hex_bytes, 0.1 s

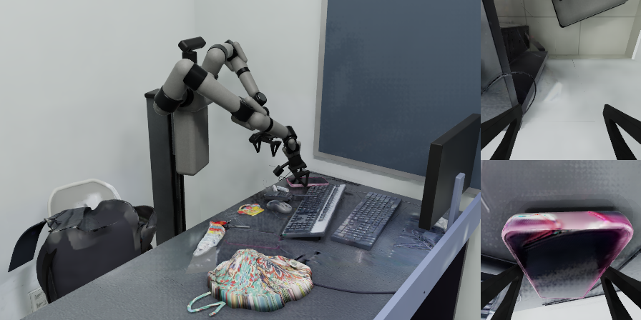R 281 816 1962, 34 94 5, -17 1 99, 84. L 122 733 2113, 0 100 1, -77 0 64, 89. Camera 839, 0 34 94, 100 0 0

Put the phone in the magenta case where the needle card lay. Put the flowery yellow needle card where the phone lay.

7F77FD8108087FD7EB3A2800800800800800800000
